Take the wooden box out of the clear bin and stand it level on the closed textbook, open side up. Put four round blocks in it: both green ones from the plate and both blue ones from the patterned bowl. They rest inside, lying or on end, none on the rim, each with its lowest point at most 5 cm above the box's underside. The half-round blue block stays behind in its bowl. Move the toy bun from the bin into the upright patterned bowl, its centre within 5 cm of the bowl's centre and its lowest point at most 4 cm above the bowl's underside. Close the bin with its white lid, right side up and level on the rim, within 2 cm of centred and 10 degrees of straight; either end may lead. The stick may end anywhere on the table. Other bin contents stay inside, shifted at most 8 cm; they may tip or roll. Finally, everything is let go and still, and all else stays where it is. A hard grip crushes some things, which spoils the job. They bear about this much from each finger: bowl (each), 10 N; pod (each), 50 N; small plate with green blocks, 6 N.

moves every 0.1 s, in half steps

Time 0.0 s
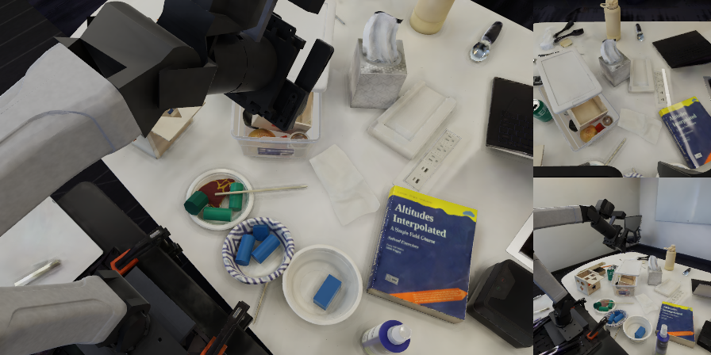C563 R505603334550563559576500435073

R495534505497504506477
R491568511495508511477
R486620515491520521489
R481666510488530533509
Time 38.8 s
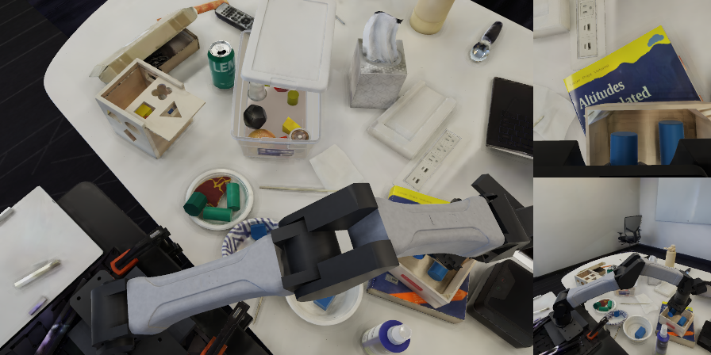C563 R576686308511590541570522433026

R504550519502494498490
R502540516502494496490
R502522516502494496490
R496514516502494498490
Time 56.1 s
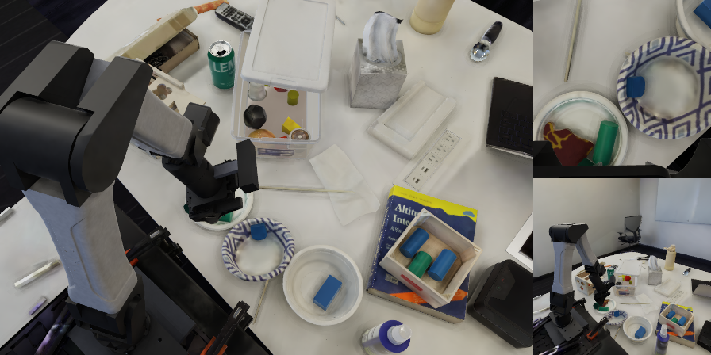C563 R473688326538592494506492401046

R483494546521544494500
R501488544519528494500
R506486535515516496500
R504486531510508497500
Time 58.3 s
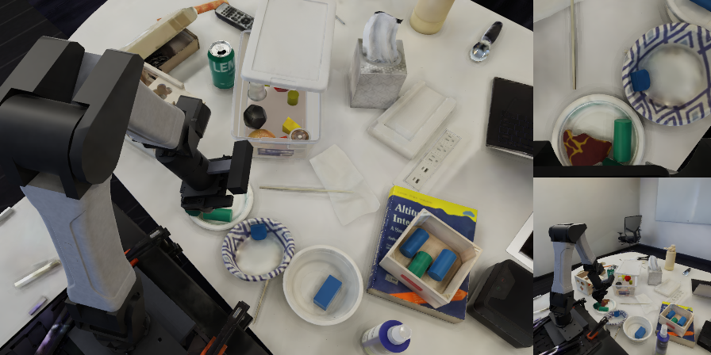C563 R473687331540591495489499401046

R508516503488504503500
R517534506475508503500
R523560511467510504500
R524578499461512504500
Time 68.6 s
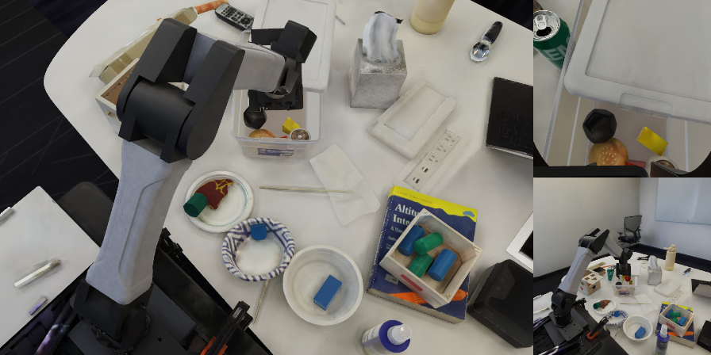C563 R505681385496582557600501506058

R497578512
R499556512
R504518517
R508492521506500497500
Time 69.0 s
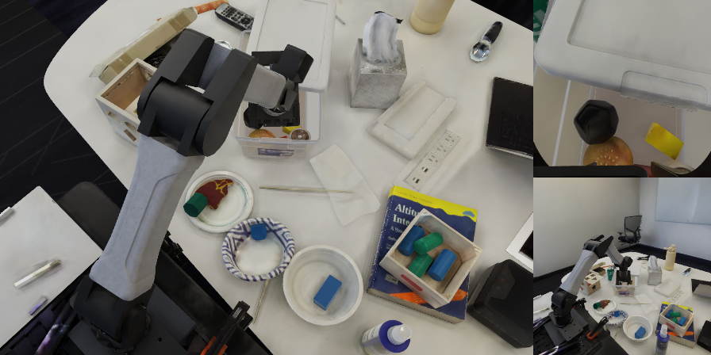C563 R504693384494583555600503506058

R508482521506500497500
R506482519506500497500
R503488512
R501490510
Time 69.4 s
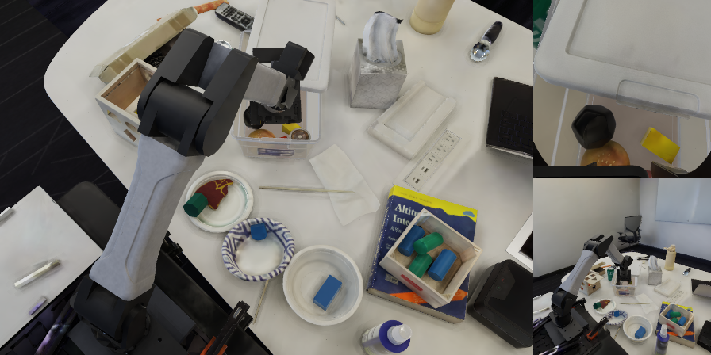C563 R505692385495583556600502506058

R501492508
R499492506
R499492506
R500494504
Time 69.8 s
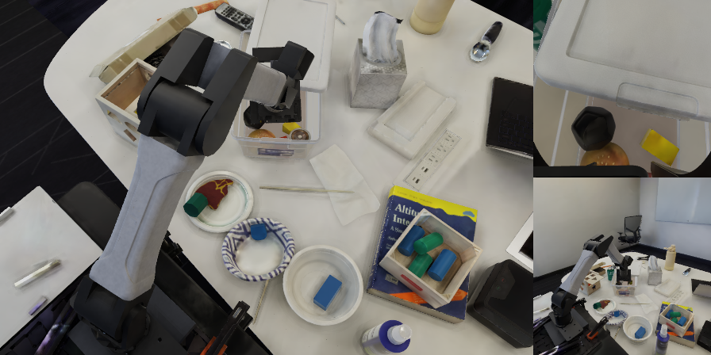C563 R505691386495582557600501507058

R500494504
R502494502
R502494502
R502494502
R502494502
R502494502
R502494502
R502494502
R502494502
R502496500
R500496500
R500496500
R500496500
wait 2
R499526492494504499500
R498556486488508499500
R500566486486508498500
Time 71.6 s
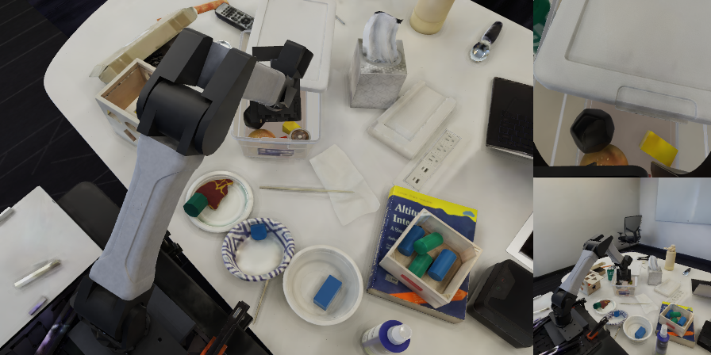C563 R505691386496582557600500506058

R498574484486506498500
R496578479488504501500
R498574482490504501500
R498560484490504501500
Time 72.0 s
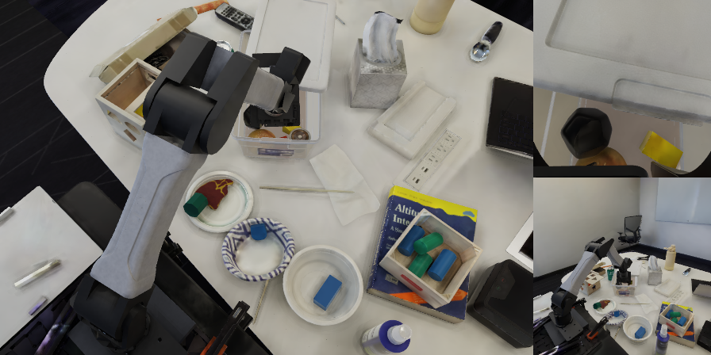C563 R505697387499583555600499504058

R496550483492502501500
R496540485492502501500
R496540485492502501500
R494540483492502503500
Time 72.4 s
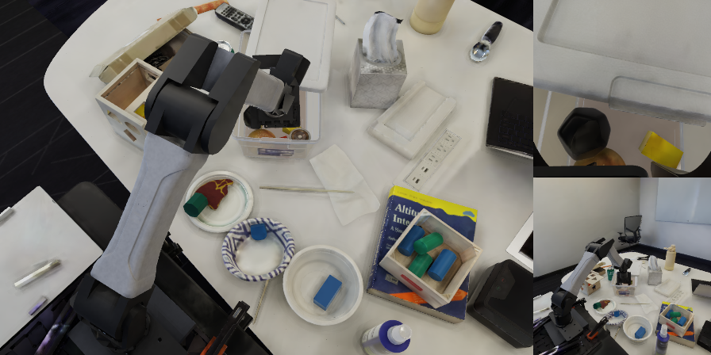C563 R506698387499583555600499503058

R494540483492502503500
R494536483492500503500
R495524487
R498510496
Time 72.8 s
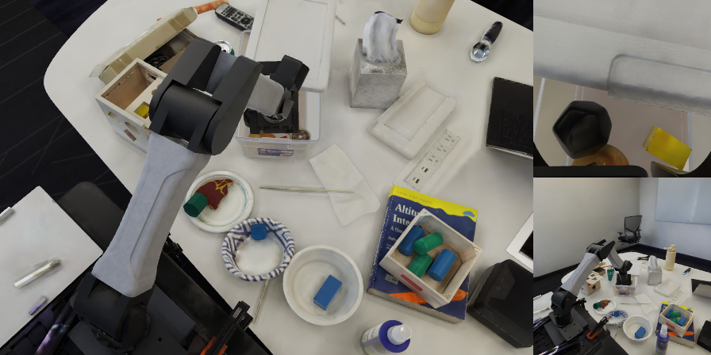C563 R505702385498585553600500503058

R498506496
R498506496
R498506496
R498504496
R498504496
R498504496
R498504496
R498504496
R498504496
R498504496
R498504496
R498504496
R498504496
R498504496
R498504496
R498504496
R504508496510504501500
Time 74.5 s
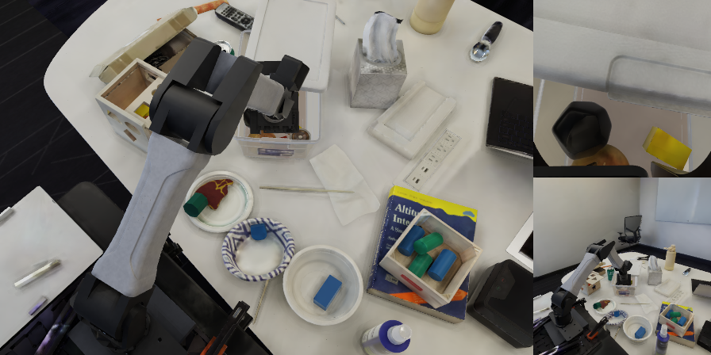C563 R505702386498584554600500503058

R512512497520506504500
R510516503528506505500
R510518499527508507500
R517512508524510505494
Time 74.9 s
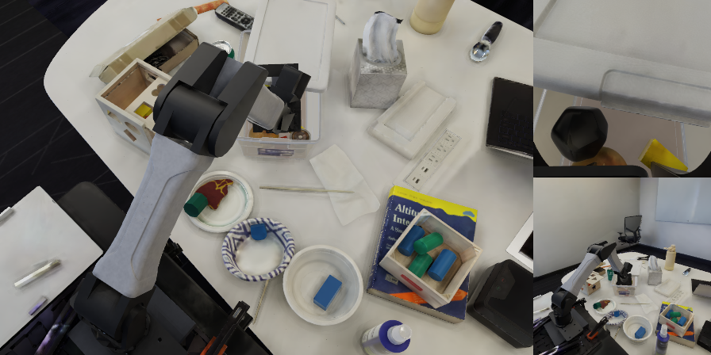C563 R507702391499573569600498503056

R524506519522510505494
R526506519518510504500
R526504517515510506500
R528504517512510503500
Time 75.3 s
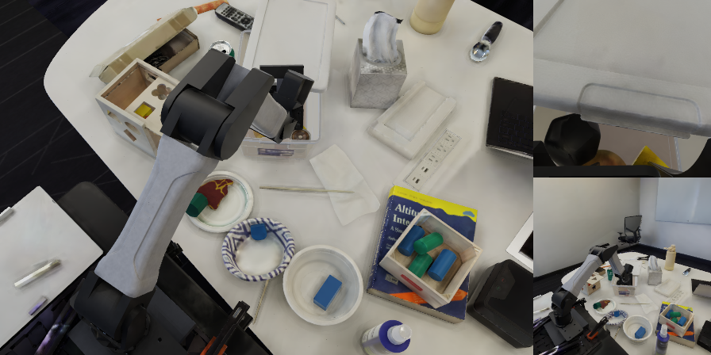C563 R509702395500565576600499501051

R530504518510512503500
R525504511508510503500
R520504502504508502500
R519504496502508502500
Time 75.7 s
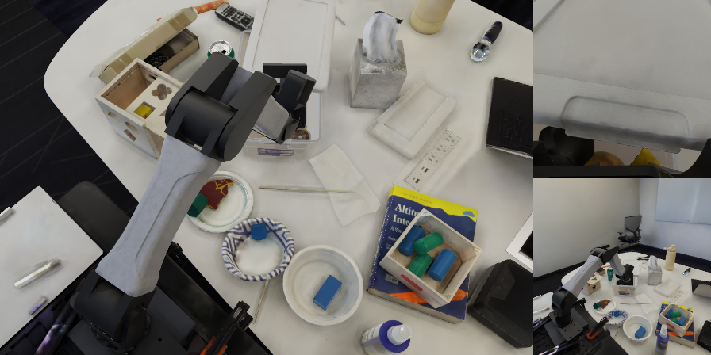C563 R510702397501562579600499500051

R517504496500508502500
R517504496500508502500
R517504494500508502500
R517504494500508502500
R517504494500506502500
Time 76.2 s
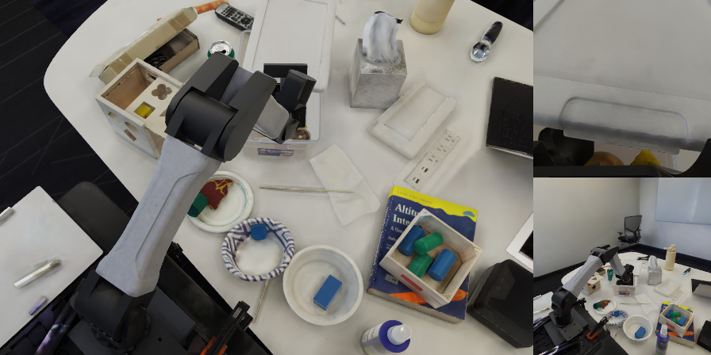C563 R511702398501562579600499499051

R517504494500506502500
R515504494500506502500
R513504493
R513504493
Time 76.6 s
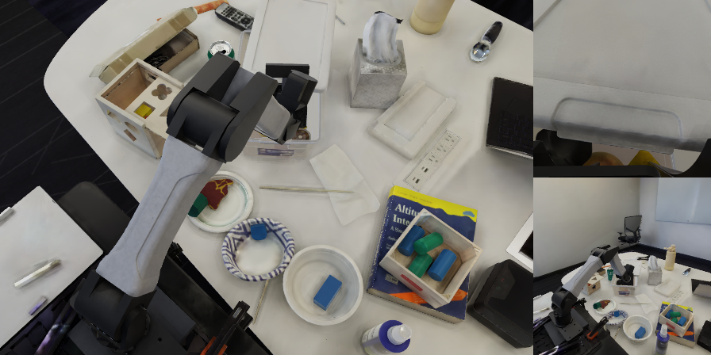C563 R511702398501561579600501498051

R511504493
R509502495
R507502495
R506502497
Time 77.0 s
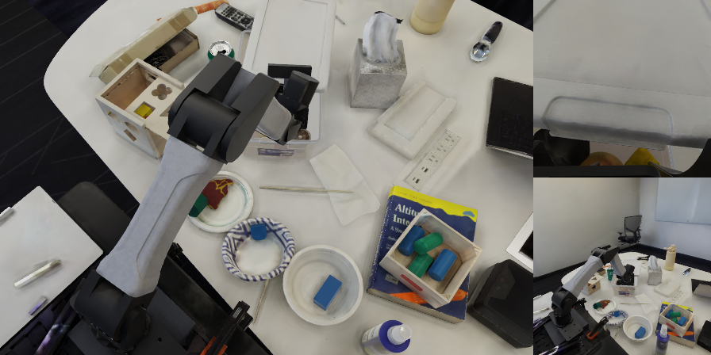C563 R512702397502561579600502497051

R504502496
R504502496
R504502496
R503480508503498494500
R502458520507496493500
R500460520507496493500
R502460518507496493500
R502460518507496493500
R500460518507496493500
R500460518507496493500
R500462518507496493500
R498462518507496495500
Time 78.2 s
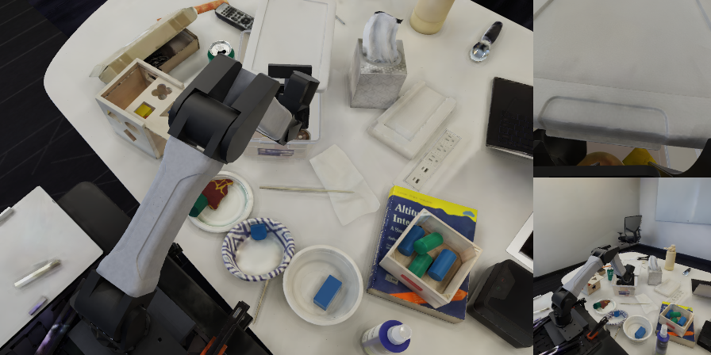C563 R513702397503561579600500497051

R498464516506498497500
R494466517506496499500
R492468519506496501500
R494470517506496501500
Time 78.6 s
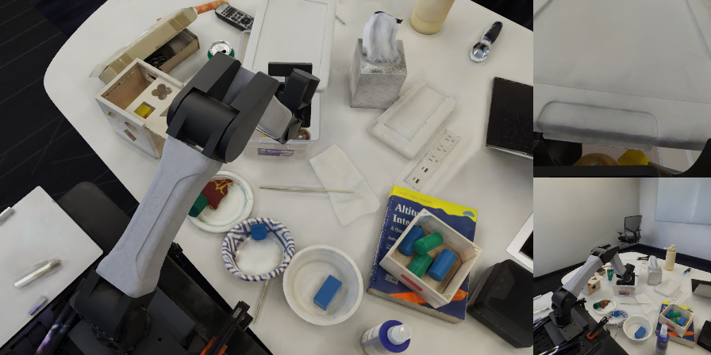C563 R514700397506561579600497495051

R492478513506496503500
R491488509504496502500
R489498507
R490502503
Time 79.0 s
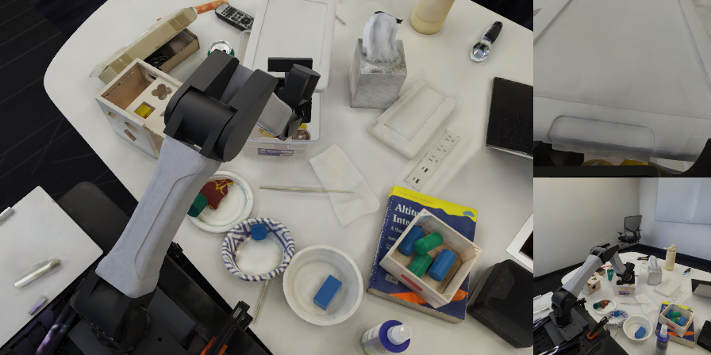C563 R514697399504560580600497497051

R494502501
hold
hold
R505484493496504502500
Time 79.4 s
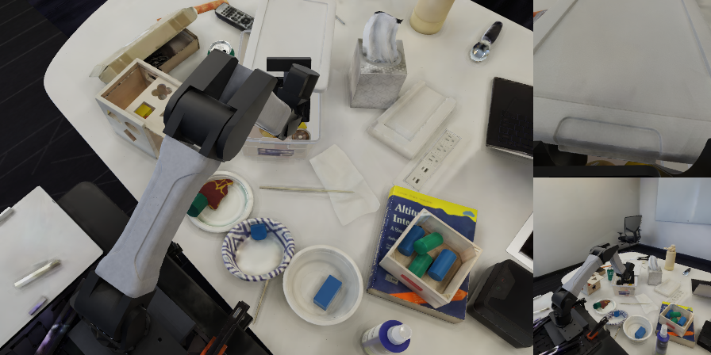C563 R513698399503560580600498498051

R510468485494504501500
R495460477482504500522
R481458474474504497523
R477474471468506494511
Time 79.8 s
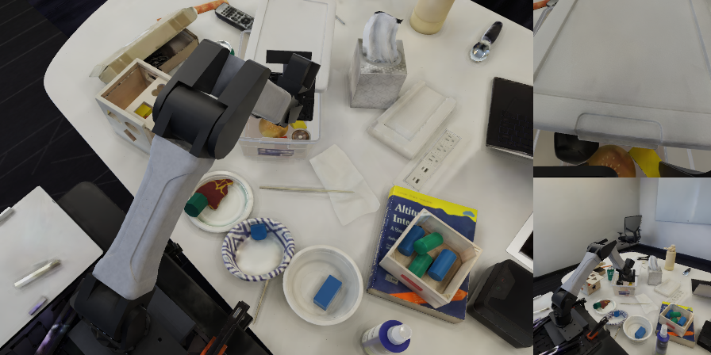C563 R510692394501569572600502497075

R473494471465504492500
R473512469465504492500
R483514472469502492500
R505498493485504490500
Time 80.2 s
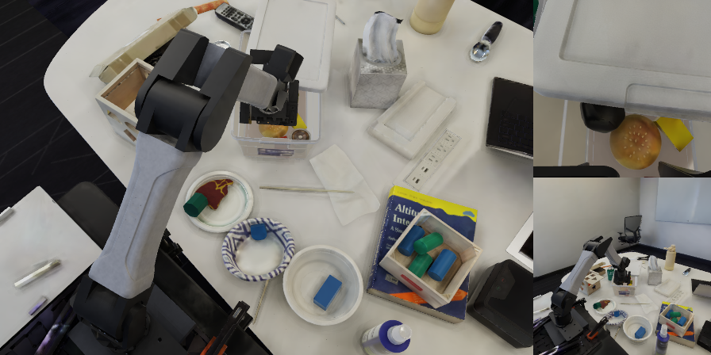C563 R501695387499583556600504497075

R521488509497502488500
R525488513501502488500
R523488513501502490500
R521488512501502490500
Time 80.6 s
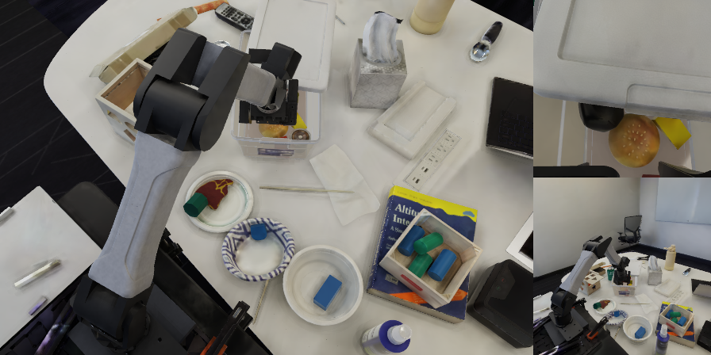C563 R502695387501584555600502496075

R519488510503502492500
R515494508501500494500
R510498503
R505498505
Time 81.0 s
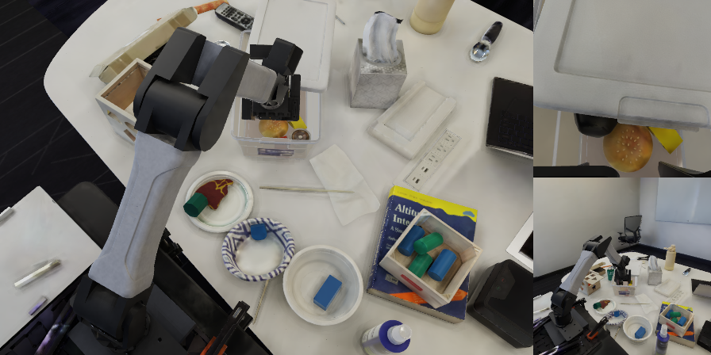C563 R503693389503583555600499496075

hold
R498506496
R498504496
R496504498
R496504498
R498504498
R498504498
R498504498
R498504498
R500504498
R500504498
hold
R498504498
R498504498
R498504498
R498504498
R504522496502502500500
R511542493504502500500
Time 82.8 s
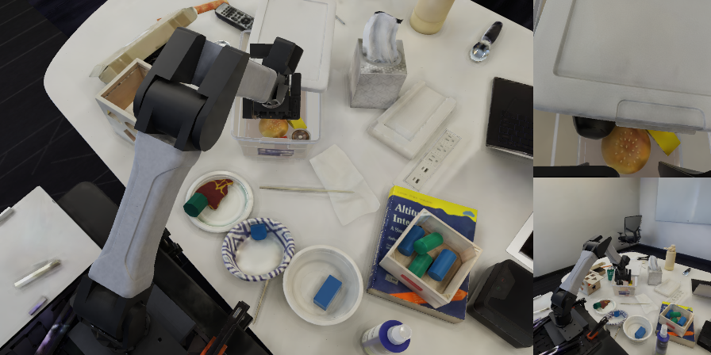C563 R504692390504582558600497496075

R511556491504502500500
R507576475498502504500
R500572466493502507500
R494558465491500507500
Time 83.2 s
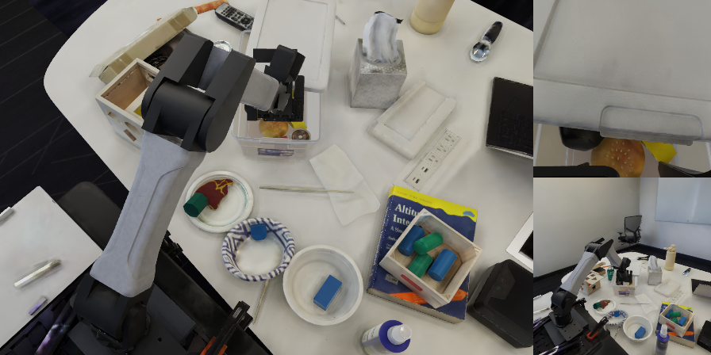C563 R507697391507580560600496495075

R493540473493500507500
R492532479495500505500
R492532479495500505500
R493532477495498505500
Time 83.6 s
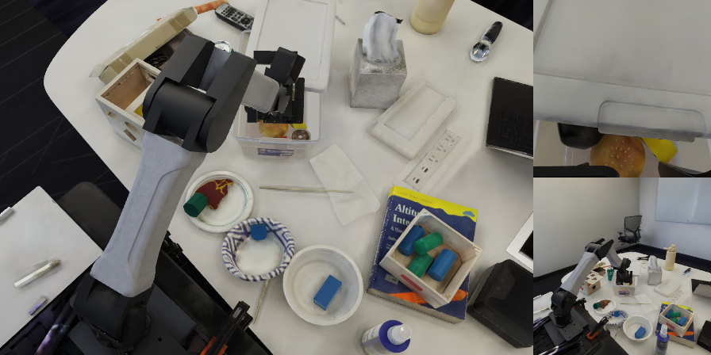C563 R507698391506580560600496495075

R493532477495500505500
R494526483495500505500
R497512492
hold
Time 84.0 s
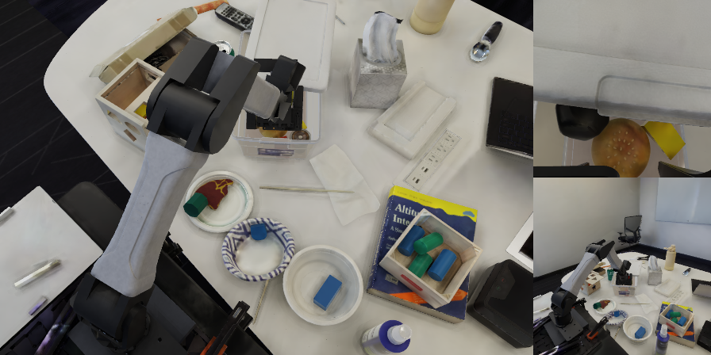C563 R506701388504581559600498496074

R500512500
R500524500500500500500
R500532500
R500538496500500498500
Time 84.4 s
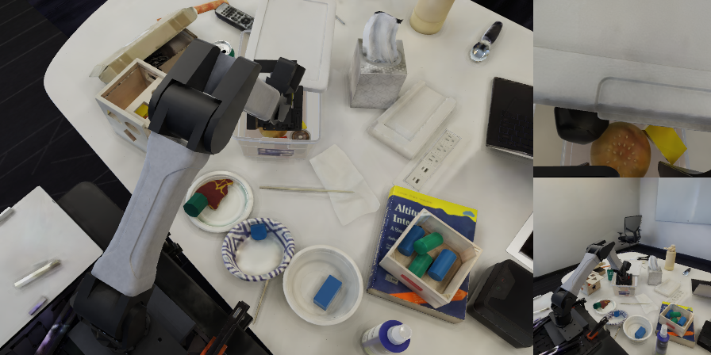C563 R506702390504579561600497497074

R499534492
R496532485494502501500
R496524483494502503500
R499510490
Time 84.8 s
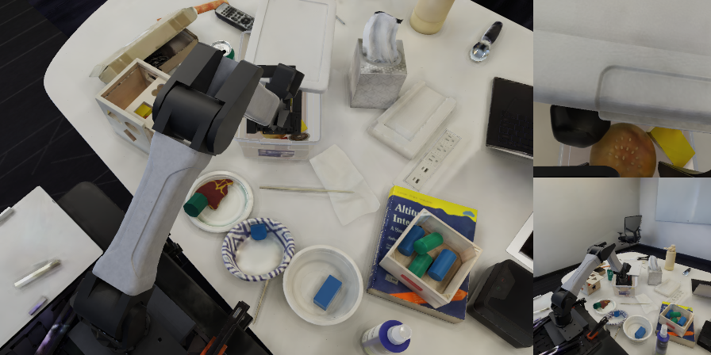C563 R506706389504579561600498497074

R501506492
R501506492
R501506492
R501506492
R501506494
R501506494
R500504496
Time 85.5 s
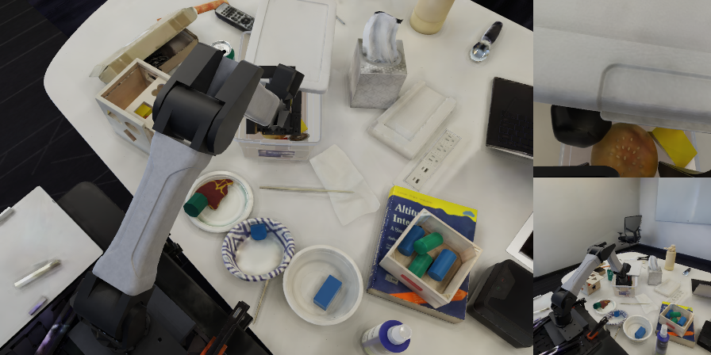C563 R505706389503580560600498497074

R500502496
R502500498
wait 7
R504498502
hold
hold
R502498502
R502498502
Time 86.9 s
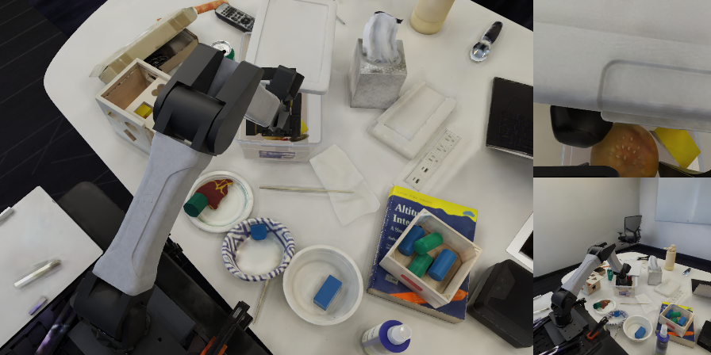C563 R505707388503580560600499496074

R502498502500500498461
R502498502500500498461
R500498504500500498466
R500498504500500500467
R500498504500500500467
R500498504
R500498504
R500498504
R500498504
R500498504
R500496504
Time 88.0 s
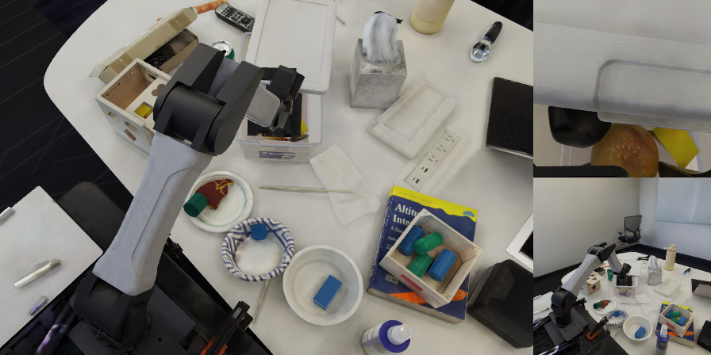C563 R506707388504580559600498496069

R500496504
R500498504
R500498504
R500498504
R500498504
R500498504
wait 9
R501490506504498498490
R503480510
R499464506
R498446500
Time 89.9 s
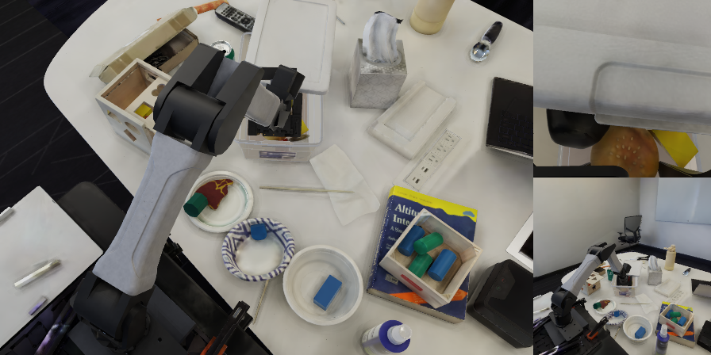C563 R506707388504581559600498495069

R499422490
R500398482
R505378476506498497490
R511370473509498495490
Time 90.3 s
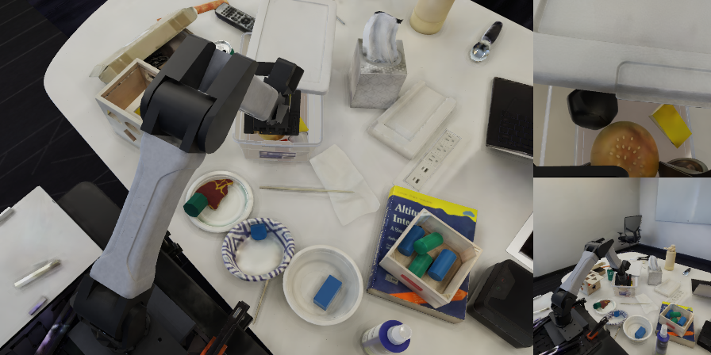C563 R504700384503583556600500495069

R513368471509498495490
R511370471509498495490
R512358485511498493490
R514344498513498491490
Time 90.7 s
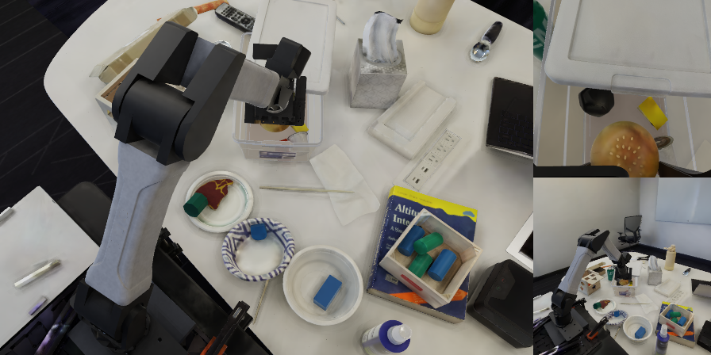C563 R505681379504583556600499494069

R505372458507502489490
R500404417503506488490
R492442374495512487490
R491472354491516489490
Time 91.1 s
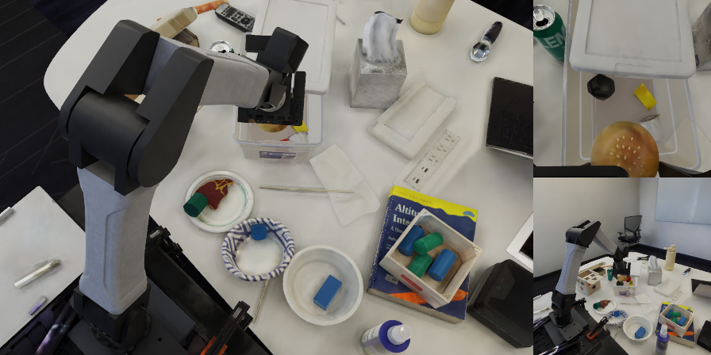C563 R503669366509583555599496490069

R491486350489516487490
R493486354492516485490
R492492360494514483490
R492500362494514485490
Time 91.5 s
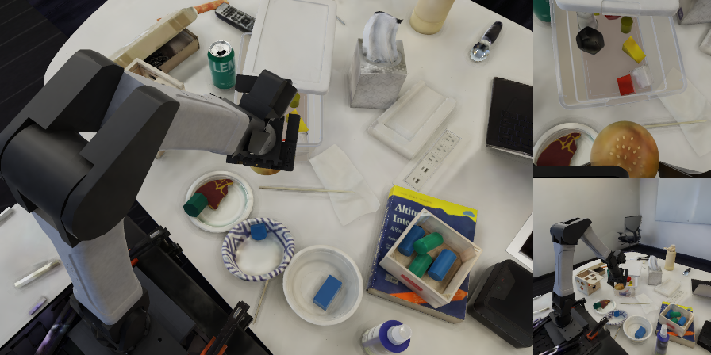C563 R500670345516586548598492482069

R490516362493512487490
R488528362491510487490
R485538365491510487490
R485546367491508487490
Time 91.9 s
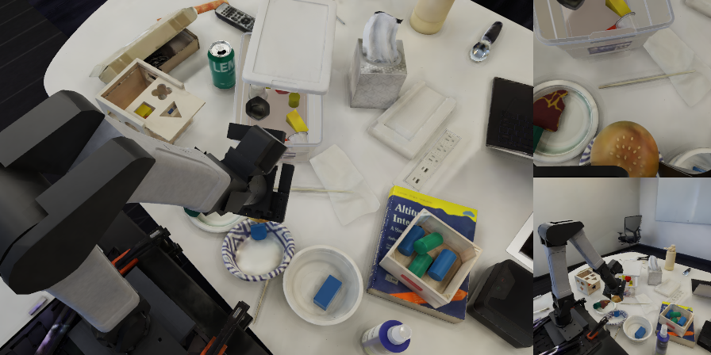C563 R498677320525587542595486472069

R483560389491506493490
R478572409490502497490
R480582443492496499490
R475590457492496503490
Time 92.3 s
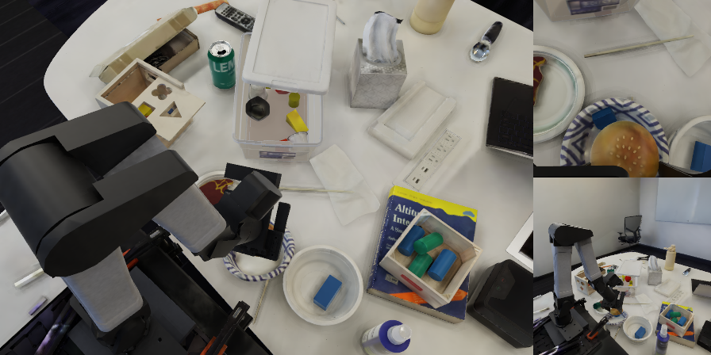C563 R497689309530587539593482469069

R483572476494496503490
R491552487496496502490
R499534494
R504526498500496496490
